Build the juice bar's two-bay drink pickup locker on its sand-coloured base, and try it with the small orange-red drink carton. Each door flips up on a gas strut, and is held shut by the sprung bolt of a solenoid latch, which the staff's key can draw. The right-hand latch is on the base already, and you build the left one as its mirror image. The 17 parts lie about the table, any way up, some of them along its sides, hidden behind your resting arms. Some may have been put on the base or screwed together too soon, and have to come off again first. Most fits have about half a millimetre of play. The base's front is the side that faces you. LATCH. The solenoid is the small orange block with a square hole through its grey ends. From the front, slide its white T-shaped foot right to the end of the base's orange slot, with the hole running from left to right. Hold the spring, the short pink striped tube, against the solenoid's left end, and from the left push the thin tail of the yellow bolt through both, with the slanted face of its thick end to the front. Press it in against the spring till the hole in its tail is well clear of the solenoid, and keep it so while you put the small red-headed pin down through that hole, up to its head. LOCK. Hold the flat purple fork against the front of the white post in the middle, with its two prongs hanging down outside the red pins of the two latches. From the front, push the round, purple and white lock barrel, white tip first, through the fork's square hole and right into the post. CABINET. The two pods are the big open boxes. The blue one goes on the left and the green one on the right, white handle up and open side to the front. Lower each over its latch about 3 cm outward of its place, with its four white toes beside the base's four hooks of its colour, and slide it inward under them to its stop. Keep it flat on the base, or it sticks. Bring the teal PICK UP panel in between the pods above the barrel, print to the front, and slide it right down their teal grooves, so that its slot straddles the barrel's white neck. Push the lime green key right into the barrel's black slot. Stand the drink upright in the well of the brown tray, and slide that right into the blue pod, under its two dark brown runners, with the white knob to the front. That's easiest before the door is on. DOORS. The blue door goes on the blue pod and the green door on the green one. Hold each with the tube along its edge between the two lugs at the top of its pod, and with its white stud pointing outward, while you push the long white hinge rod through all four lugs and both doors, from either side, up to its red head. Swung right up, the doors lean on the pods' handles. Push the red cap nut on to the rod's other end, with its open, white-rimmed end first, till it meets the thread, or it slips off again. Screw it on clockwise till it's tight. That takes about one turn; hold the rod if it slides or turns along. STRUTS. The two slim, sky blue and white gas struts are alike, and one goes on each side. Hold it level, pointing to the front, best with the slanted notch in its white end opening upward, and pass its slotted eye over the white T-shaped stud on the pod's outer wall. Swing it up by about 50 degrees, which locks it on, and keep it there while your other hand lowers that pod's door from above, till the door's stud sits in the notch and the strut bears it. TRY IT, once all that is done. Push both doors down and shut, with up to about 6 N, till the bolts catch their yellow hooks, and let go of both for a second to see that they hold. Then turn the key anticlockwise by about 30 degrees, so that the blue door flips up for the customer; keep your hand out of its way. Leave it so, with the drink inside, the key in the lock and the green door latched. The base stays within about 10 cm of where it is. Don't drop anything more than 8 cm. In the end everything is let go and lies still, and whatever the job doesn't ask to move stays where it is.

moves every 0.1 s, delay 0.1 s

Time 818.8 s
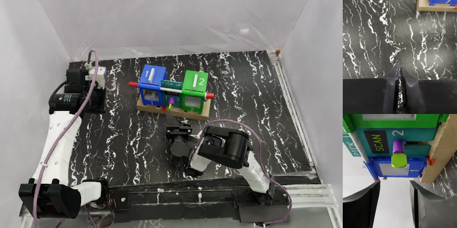C559 R496713374504499600499600501048 L434686369510577563599500484000

R501504502
R499503500
R498502499
R500502499
R500502499
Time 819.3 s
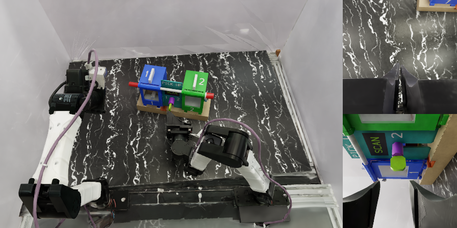C559 R496714375503499600499600501048 L434686369510577563599500484000

R501502499
R501502499
R502502499
R502502499
R502502499
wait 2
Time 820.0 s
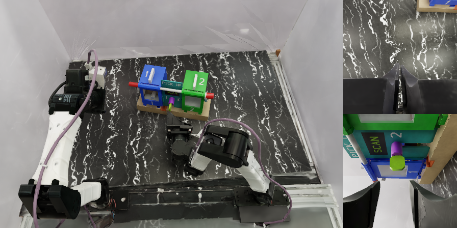C559 R496714375503499600500600501048 L434685369510576564599500484000

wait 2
R500500509501499500500
R501500517502499499500
R501500522503498499500
R499498520504498500500
R494492516504497502500
R490489513505497503500
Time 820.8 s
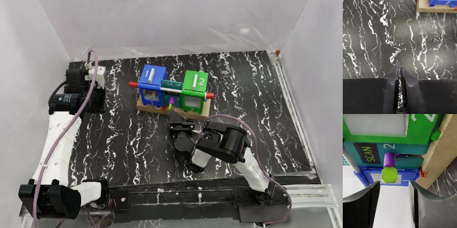C559 R499718380504499600505600501048 L434685369510576564599500484000

R491487512505497504500
R493488513504498504500
R494489510504498504500
R495490512503499504500
R497490514503500503500
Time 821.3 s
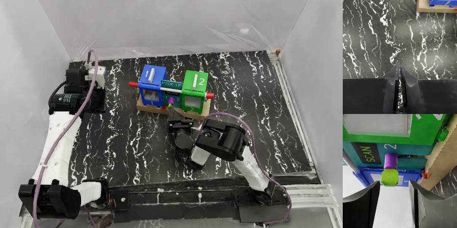C559 R497717383501497600504600503048 L434685369510576564599500484000

R497491513503500503500
R495491508503499503500
R493491504503499503500
R493490503503499503500
R494491503503499503500
